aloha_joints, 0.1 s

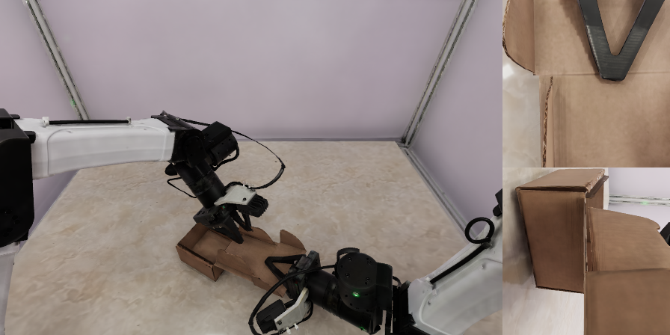R joints 68 104 23 67 15 -89, 196 -36 95, 59 77 -25, 12 22 97, 1. L joints -43 121 98 -57 40 75, 252 24 119, -34 -56 -76, -85 52 0, 26. Camera -86 4 580, 76 0 -65, 0 -100 0
[-0.744, 2.113, 1.712, -1.001, 0.689, 1.316, 0.28, 1.183, 1.819, 0.400, 1.162, 0.260, -1.549, 0.01]

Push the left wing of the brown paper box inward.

[-0.747, 2.104, 1.702, -1.001, 0.674, 1.296, 0.29, 1.195, 1.826, 0.401, 1.165, 0.277, -1.545, 0.00]
